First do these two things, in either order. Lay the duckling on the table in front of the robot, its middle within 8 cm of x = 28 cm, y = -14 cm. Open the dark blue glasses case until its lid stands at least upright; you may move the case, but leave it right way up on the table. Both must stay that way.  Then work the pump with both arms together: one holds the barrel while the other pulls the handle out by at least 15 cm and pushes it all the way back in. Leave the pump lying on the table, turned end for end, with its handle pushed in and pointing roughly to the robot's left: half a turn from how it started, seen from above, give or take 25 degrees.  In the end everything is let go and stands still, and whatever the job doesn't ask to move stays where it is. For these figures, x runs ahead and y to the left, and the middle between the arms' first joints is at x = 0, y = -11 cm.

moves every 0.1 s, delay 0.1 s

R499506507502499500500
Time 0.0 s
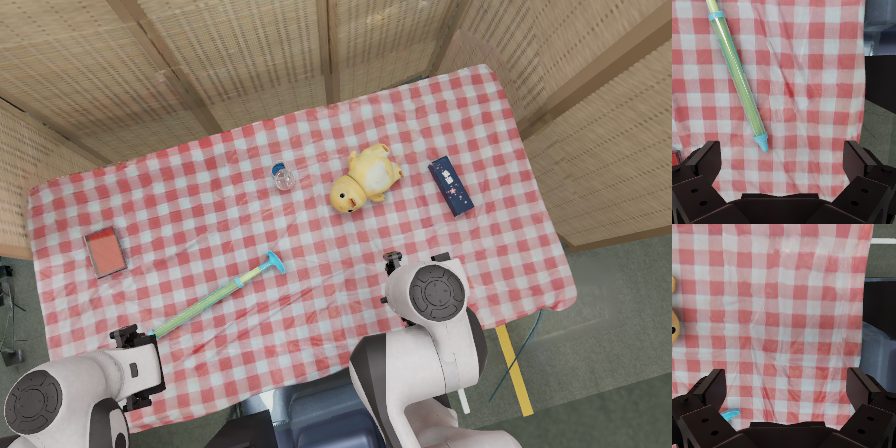C581 R529726252499600503527503404085e561643136 L409726218499600501525501403085e441643103

R497511515504497501500
R494526532508494501500
R492536545510492502500
R490543553512491503500
R490542553513491503500
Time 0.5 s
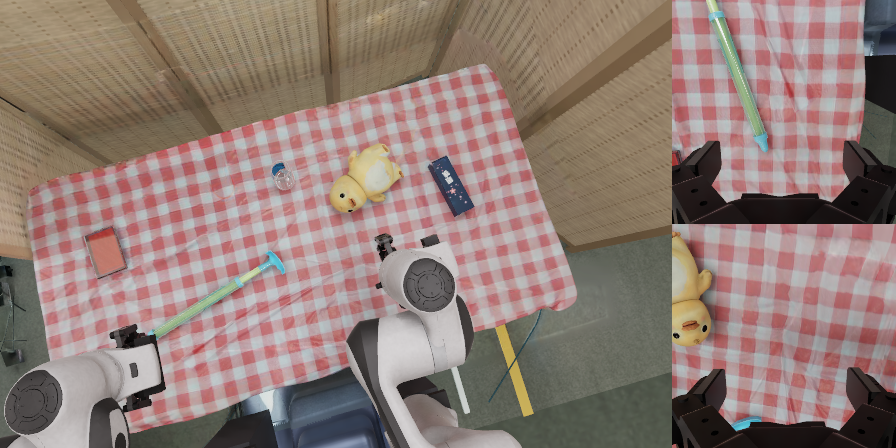C581 R527737266496599515536516408085e558639147 L409726218499600501525501403085e441643103

R490540553513491502500
R490541552513491502500
R490541555513491503500
R489536550511492504500
R493523532507495502500
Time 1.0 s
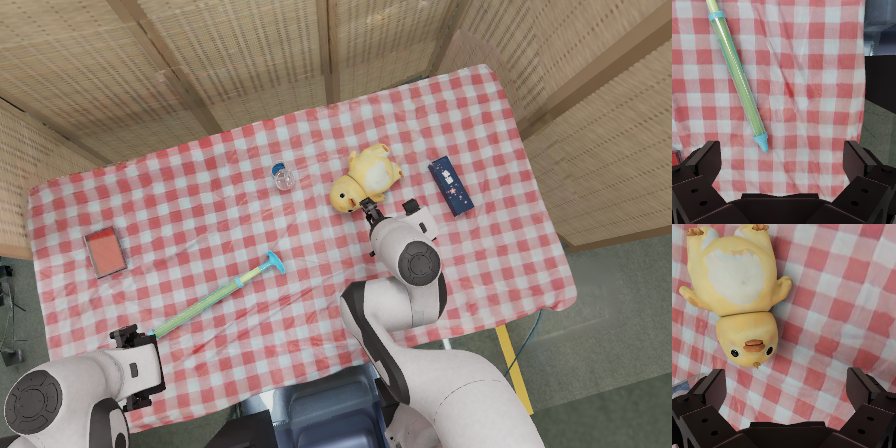C581 R522759293487592537550538422085e551636180 L409726218499600501525501403085e441643103

R494512523505496501500
R497511518505496501500
R498516523506496501500
R495521523506496501500
R496516519505497501500
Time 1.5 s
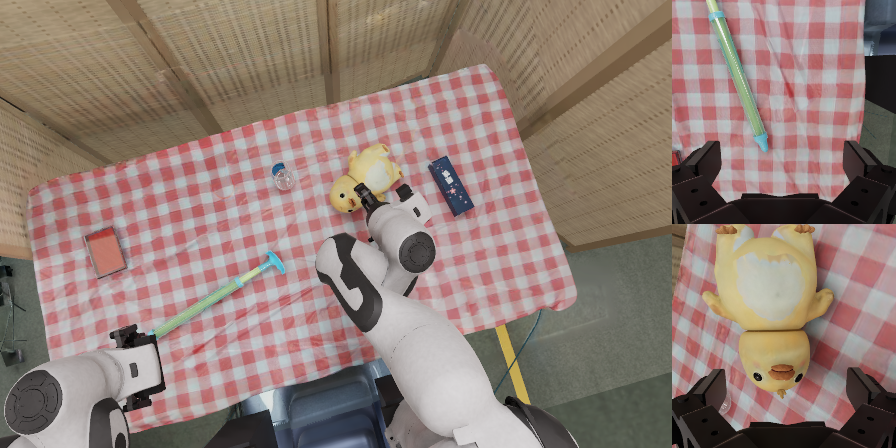C581 R519767305483588544555546430085e542641197 L409726218499600501525501403085e441643103

R497511514503498501500
R498505507
hold
hold
hold
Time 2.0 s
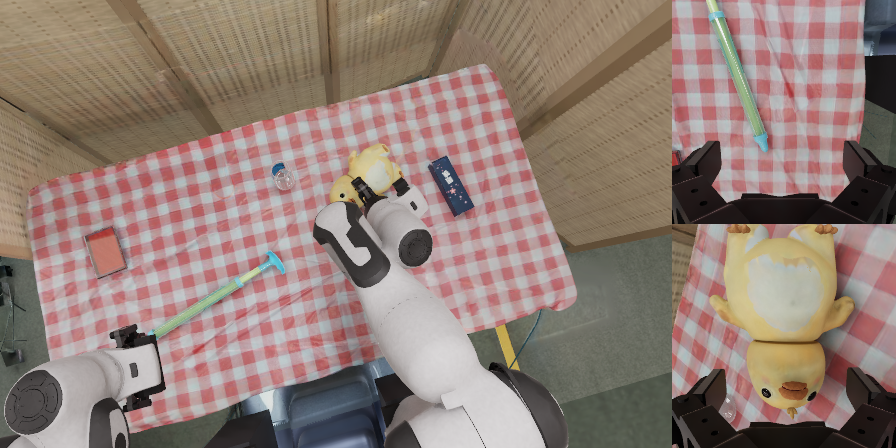C581 R518771310481586547556549433085e540644206 L409726218499600501525501403085e441643103

hold
R499506503
R497513508
R494530519
R492541527
R493540527
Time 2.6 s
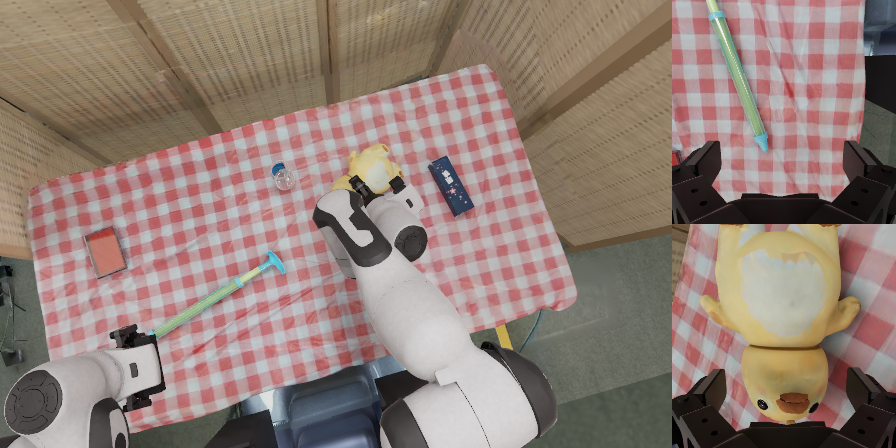C581 R517779314481586547556549433085e539649213 L409726218499600501525501403085e441643103

R494531523
R495517514
R495512509
R498507505
R500503503
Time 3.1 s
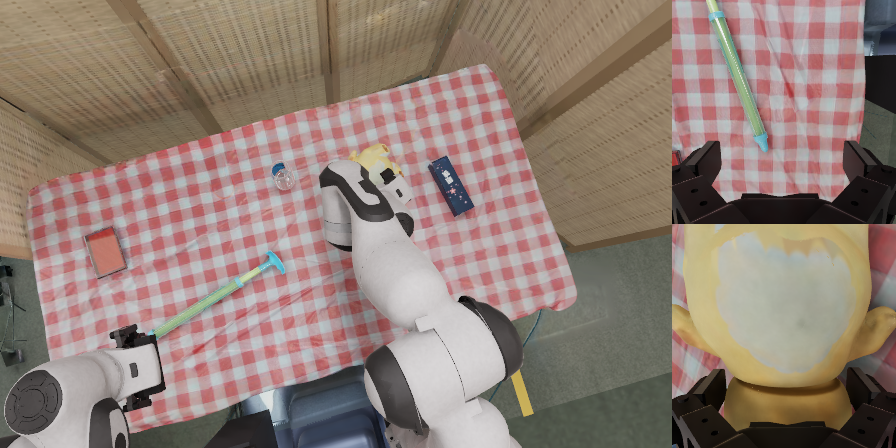C581 R514791321481586547556549433085e535660226 L409726218499600501525501403085e441643103

R500500501501501500460
R501498499500501500460
R500498500500500500460
R501500500500499500460
R501501500500500500460
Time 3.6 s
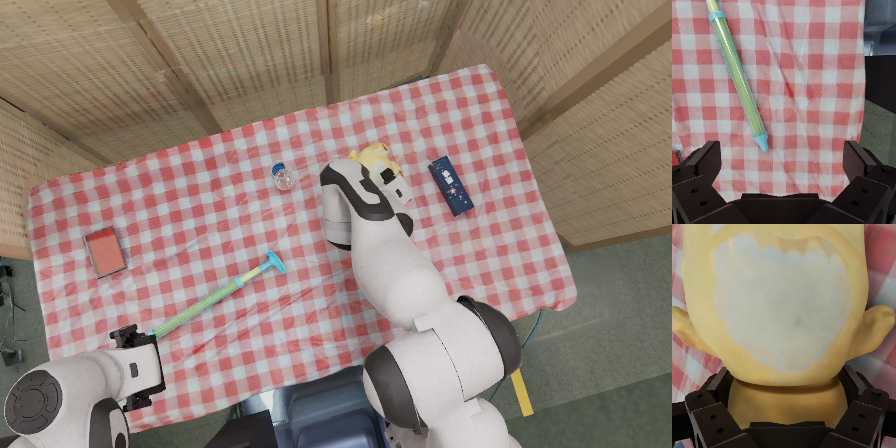C581 R514791322481586547555549433073e535660226 L409726218499600501525501403085e441643103

R500501500500500500460
hold
hold
R500492500
R500483500
R500471499
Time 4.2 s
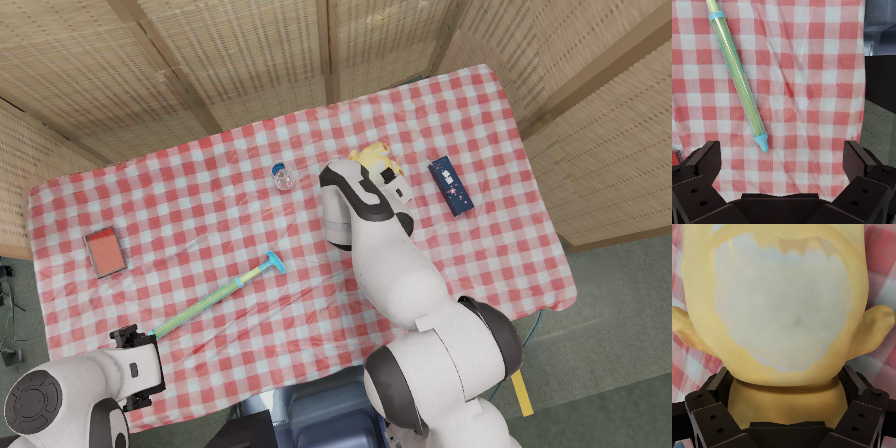C581 R514790322481586547555549433073e535659225 L409726218499600501525501403085e441643103

R499474496
R497469492
R493476478496500498490
R488481462493500497490
R482496442490501496490
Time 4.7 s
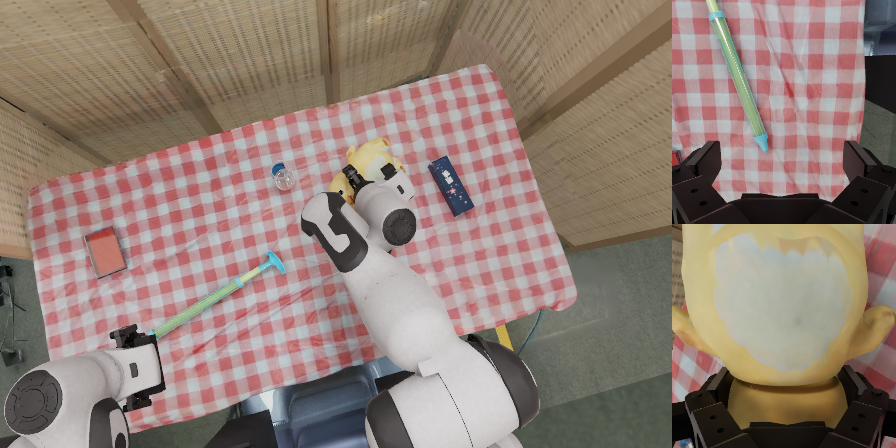C581 R512776316482588545556547432073e535649212 L409726218499600501525501403085e441643103

R481499440490501495490
R482499440489500495490
R483498441489501495490
R490498464494501497490
R489497464494501497490
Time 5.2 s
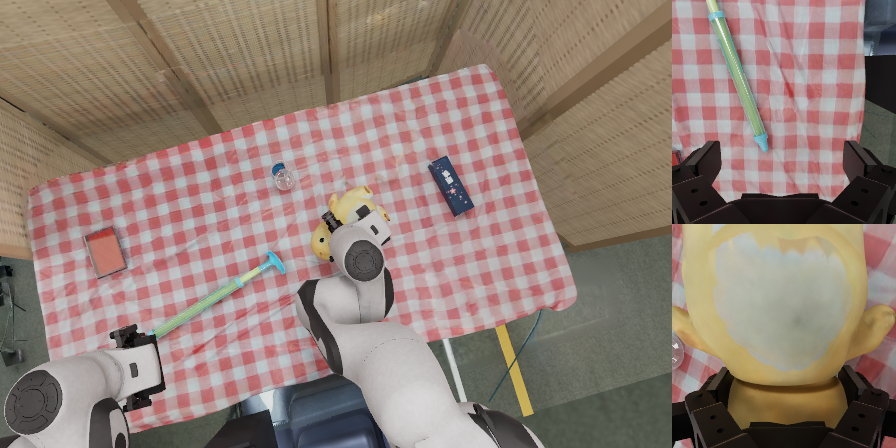C581 R501775287489595528559529424073e535640193 L409726218499600501525501403085e441643103

R487499453491501496490
R478498434489500495490
R479497437490500496490
R482498444490501496490
R479499441489500496490
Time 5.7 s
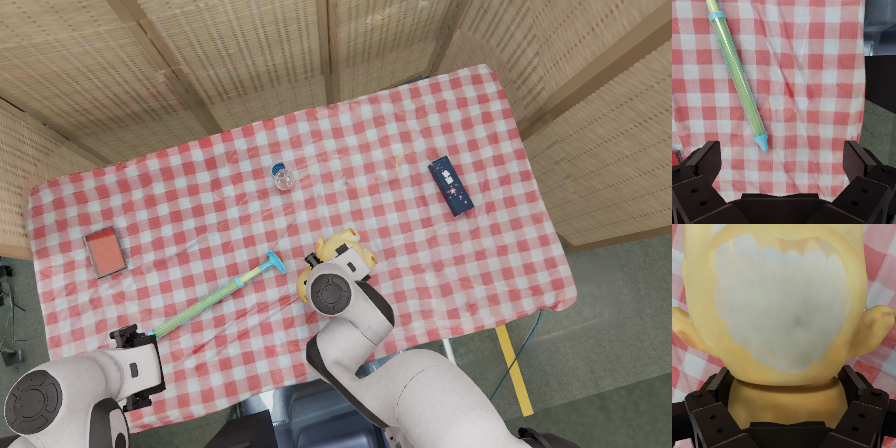C581 R493775259497599512560511421073e549637186 L409726218499600501525501403085e441643103

R477499439490500496490
R479498440489501495490
R482513450491501496490
R484528459492500497490
R492536480497500499490
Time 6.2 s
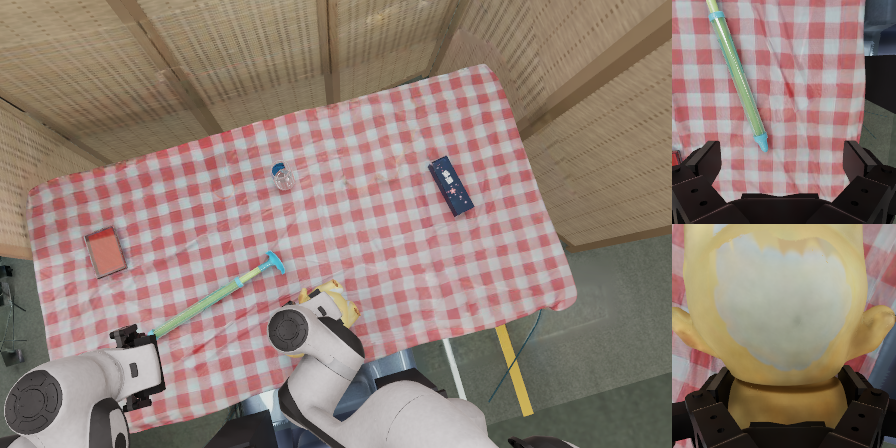C581 R482778229505600493560492420072e550636183 L409726218499600501525501403085e441643103

R495532493
R498515501500500501514
R499505500499500500513
R498499500499500500513
R499499500499500500507
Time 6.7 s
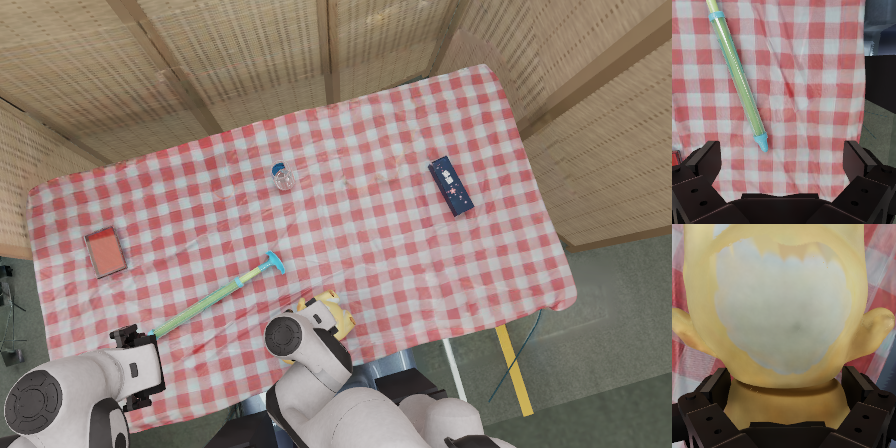C581 R481789225506599492560490420082e534638183 L409726218499600501525501403085e441643103

hold
hold
hold
hold
R499492501
R499484502
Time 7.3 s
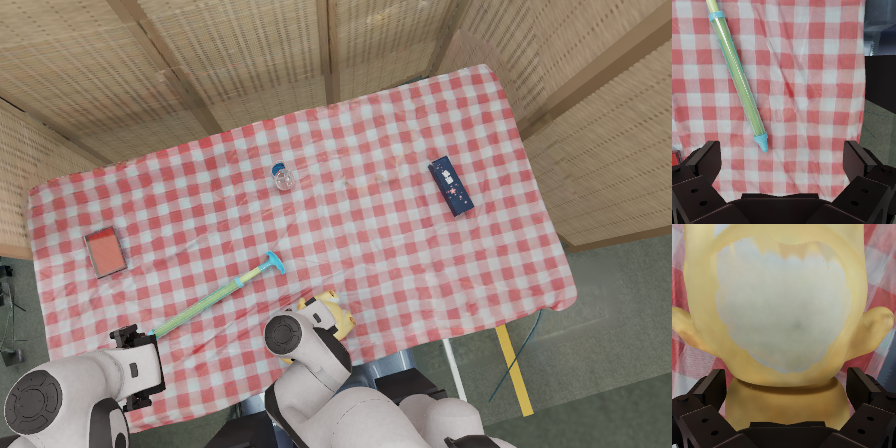C581 R481789225506599491560489421085e536638183 L409726218499600501525501403085e441643103

R500466505500501501500
R502456508
R511464518501504502500
R518480527502507502500
R530499540503509504500
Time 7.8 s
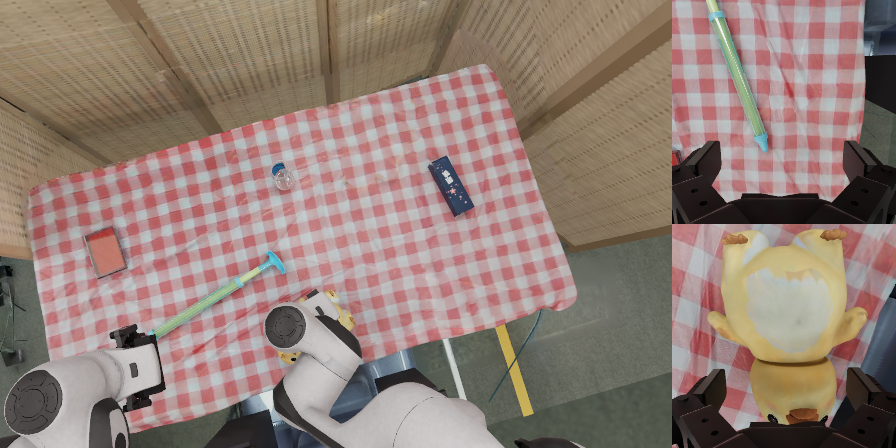C581 R483773231503600491556491418085e555636183 L409726218499600501525501403085e441643103

R534503548503511506500
R539505553502512507500
R538505552502513506500
R535505553503513506500
R535505553503512506500
